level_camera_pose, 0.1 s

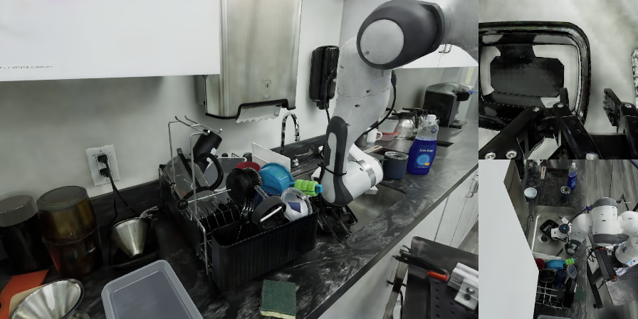R 371 528 801, 24 93 27, 2 27 -96, 41. Camera 622, 0 35 94, 100 1 0
R593632450524593527502527404041

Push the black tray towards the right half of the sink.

R592633451524593527502527404040
